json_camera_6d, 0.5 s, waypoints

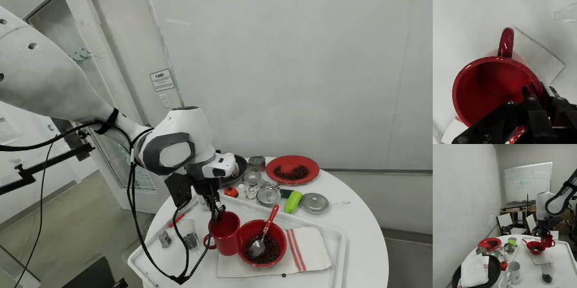R 5 226 527, 23 91 34, -43 -22 87, 7. Camera 597, -24 -89 -39
{"arm": {"position": [0.005, 0.226, 0.527], "rotation": [-0.871, 0.354, -0.342, -0.432, -0.219, 0.875], "gripper": 0.007}}

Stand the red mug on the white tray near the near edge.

{"arm": {"position": [-0.008, 0.317, 0.468], "rotation": [-0.862, 0.384, -0.331, -0.437, -0.231, 0.869], "gripper": 0.000}}
